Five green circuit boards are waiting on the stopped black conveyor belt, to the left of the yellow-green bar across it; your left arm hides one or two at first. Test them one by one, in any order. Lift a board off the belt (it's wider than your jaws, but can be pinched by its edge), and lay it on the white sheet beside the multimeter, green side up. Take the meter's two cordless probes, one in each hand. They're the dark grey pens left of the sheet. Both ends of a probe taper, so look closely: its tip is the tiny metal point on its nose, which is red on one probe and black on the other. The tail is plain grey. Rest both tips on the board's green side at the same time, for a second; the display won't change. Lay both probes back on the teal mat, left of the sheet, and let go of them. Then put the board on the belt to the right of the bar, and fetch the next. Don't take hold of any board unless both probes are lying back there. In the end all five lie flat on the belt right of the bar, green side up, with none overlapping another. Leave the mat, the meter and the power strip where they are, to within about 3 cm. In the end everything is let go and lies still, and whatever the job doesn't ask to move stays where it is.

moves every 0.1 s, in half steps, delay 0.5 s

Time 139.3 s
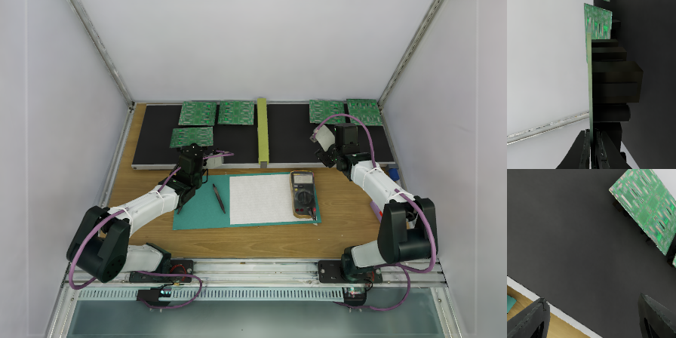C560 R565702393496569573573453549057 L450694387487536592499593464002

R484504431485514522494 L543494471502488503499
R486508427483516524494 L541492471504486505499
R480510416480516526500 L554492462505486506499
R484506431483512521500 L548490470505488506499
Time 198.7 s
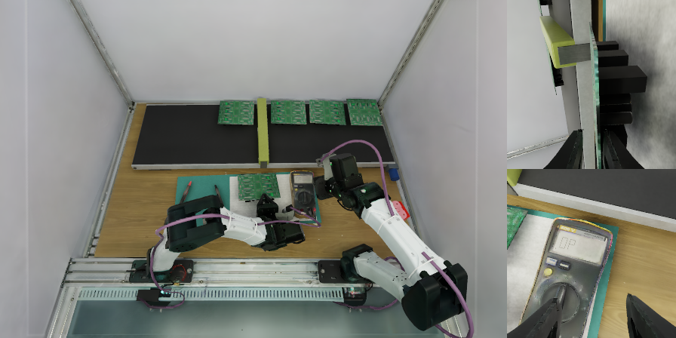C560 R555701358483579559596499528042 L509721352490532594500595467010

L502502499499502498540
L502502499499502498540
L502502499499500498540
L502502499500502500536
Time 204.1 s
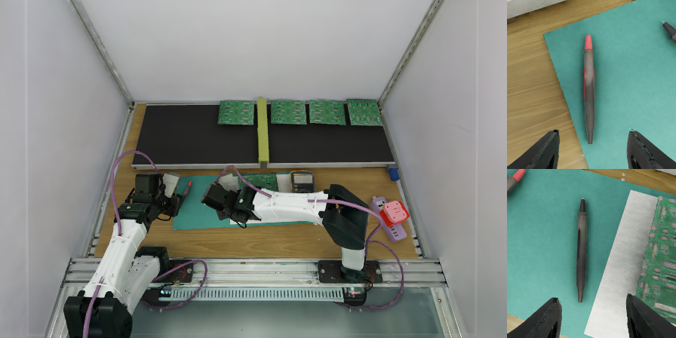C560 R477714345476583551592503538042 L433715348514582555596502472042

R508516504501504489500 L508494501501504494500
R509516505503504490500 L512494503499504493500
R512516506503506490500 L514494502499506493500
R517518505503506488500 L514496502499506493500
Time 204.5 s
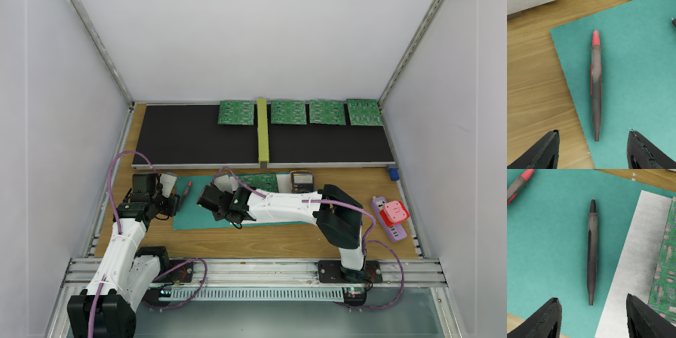C560 R474715344476583551592503539042 L431715348512583555597503474042

R518520504503504488500 L512494503501504494500
R518518504503504488500 L510494503
R520520502503504488500 L507492502
R520520502503504488500 L504494502
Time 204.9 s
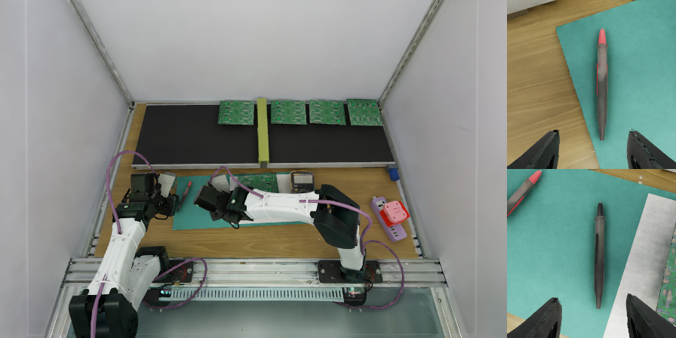C560 R472714344475582551592504539042 L430715348511583555597503475042

R520518502501504489500 L502494503
R517514499500504490500 L500496503
R512508499499502493500
R507504499
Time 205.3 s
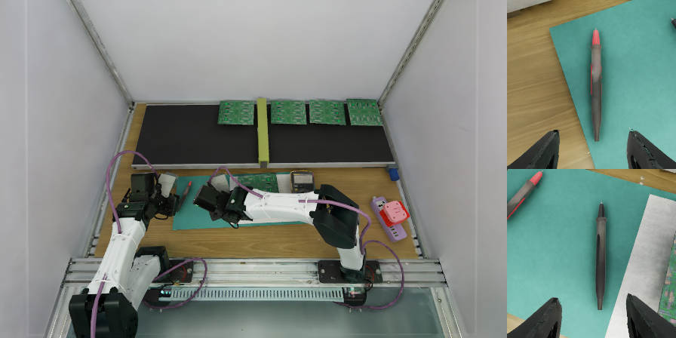C560 R472714344475582551592504539042 L431715348514583555597501474042

hold
hold
R497498500
R497498500
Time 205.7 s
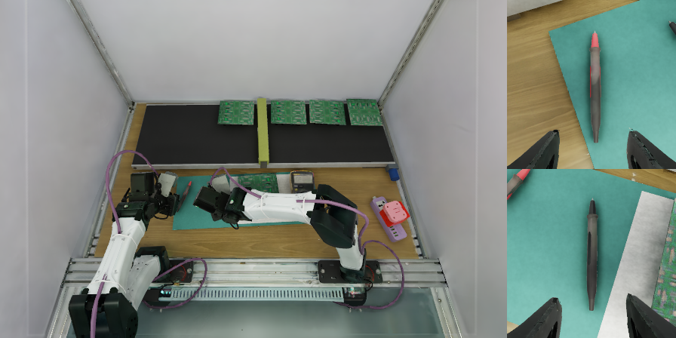C560 R474716345479583552593500537042 L431715348514582555596501474042

R496498498
R496498498
R497498500
hold
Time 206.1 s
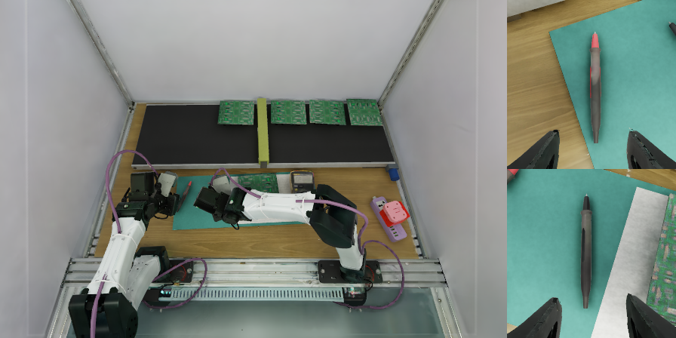C560 R475717345481583552593498537042 L431715348514582555597500474042

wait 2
R486502511502500506500 L500500520507500502500
R475506523502500509500 L501502540514500502500
R463522537501500512500 L505512562520498502500
R454536549501498512500 L506520579525498503500
R459552558502498509500 L512546574520498502500
R467558564501498507500 L512562564514498502500
R474542551499498506500 L507548548513498500500
R480532539 L503542530508498501500
R481524528501496504500 L500530520508498501500
R486524524 L502540509502498503500
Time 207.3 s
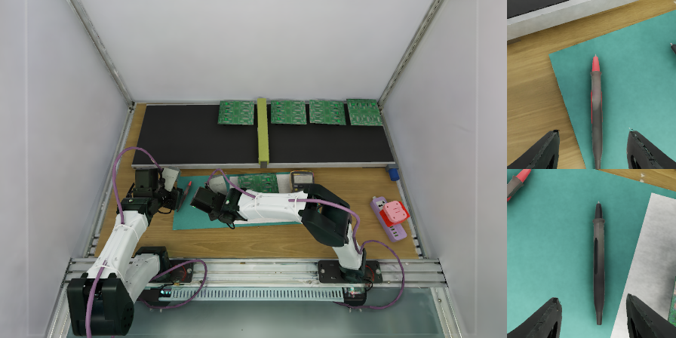C560 R470721348479582553593500537042 L433717356516579559596501472042

R490522523498498501500 L500540497
R498522517 L498536491497498502500
R500518513498498501500 L494528489
R502518506500498500500 L493530488497498502500
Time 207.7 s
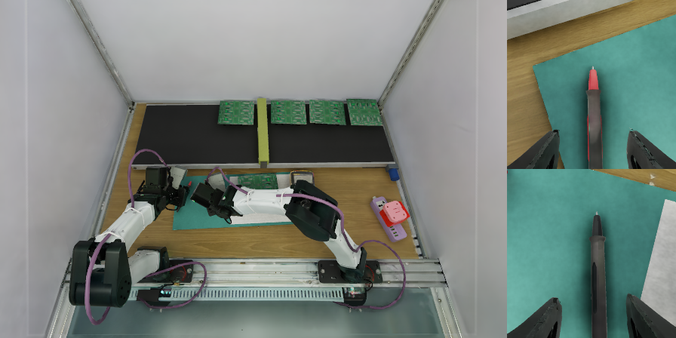C560 R468729354480582553594500535042 L435725362517579558596500472042

R504522502 L491532482
R507526502498498497500 L491530482495498504500
R510524500 L490530480494498502500
R513522500496498495500 L490528480492498503500
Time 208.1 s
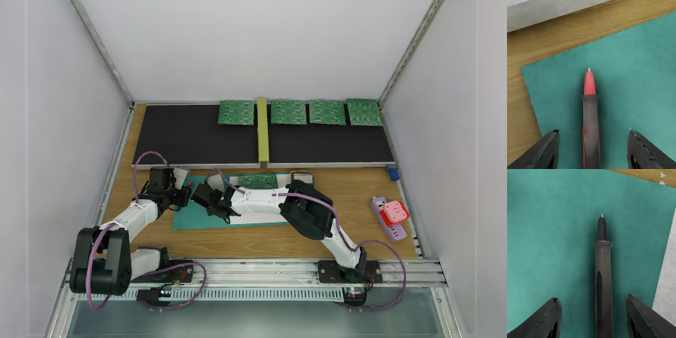C560 R467732355480582553594500535042 L436729362517580557596500471042

R513518500496498495500 L491526482494498502500
R512516499 L494522482
R512516499 L494520482
R512516499 L494520482
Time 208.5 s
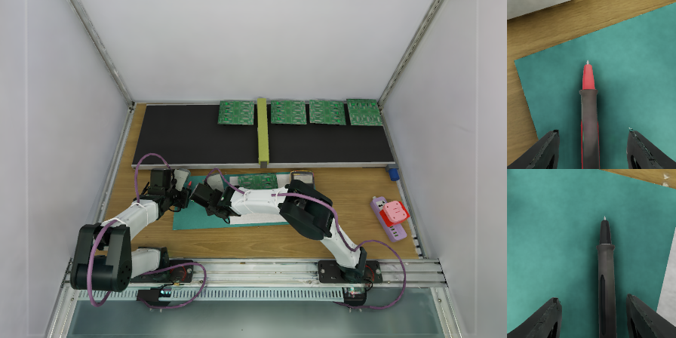C560 R466733356479582553594500535042 L436732362517581556596500471042

R512516499496496495500 L492520483
R512516499 L493518485
R512516499 L493514488
R511514501 L495506497
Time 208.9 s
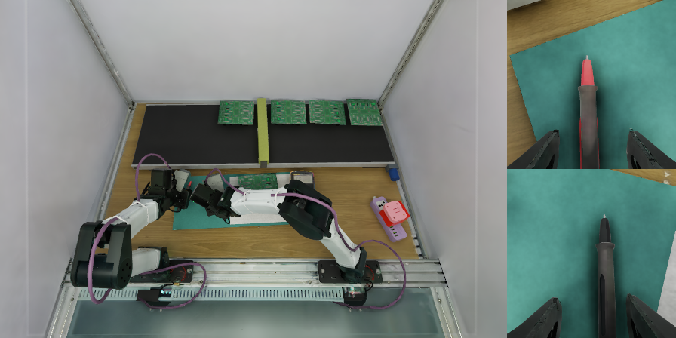C560 R466733356480582553594500535042 L436733361517582554596499471042

R510510503 L496500501
R504504502 L497498502
L497498502
hold
R497498500
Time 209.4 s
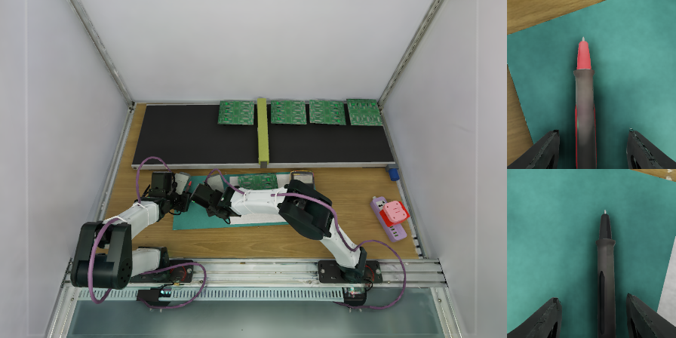C560 R467734355480583552593499537042 L436735359517583553596499472042

R497498500
hold
hold
R498498501501500502460 L500500500500500500460
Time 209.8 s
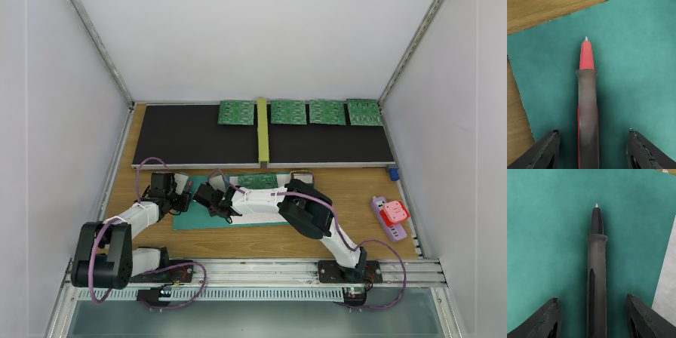C560 R468736355481584551593498537042 L436735359517583553596499472042

R500500500500500500460 L500500500500500500460
R512490496493502498477 L500500500500500500477
R521478491488504494489 L500500500500500500489
R536456484480506490489 L502500480487500500489
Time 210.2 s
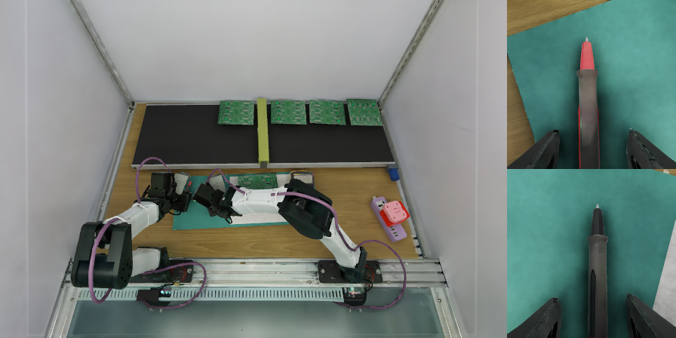C560 R468736355481584552593499537042 L436735359517583554596499472042

R548436477472508487489 L503498459476498499489
R549406474467510493490 L504484446466496499490
R541382478467514503490 L503468439459494499490
R528374483471514512490 L502462445460492498490
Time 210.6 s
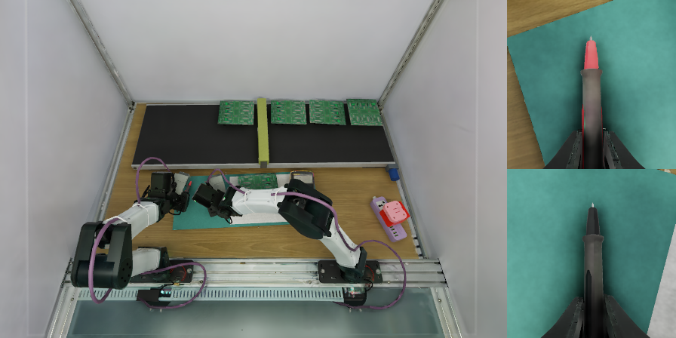C560 R468736355480584551593499537012 L435735359516583554596500472012

R530386484471516518490 L509442457463488498490
R541410481468518520490 L517430464462484497490
R545432480468518518490 L522424473465484497490
R552446482467518516490 L538430483471480495490
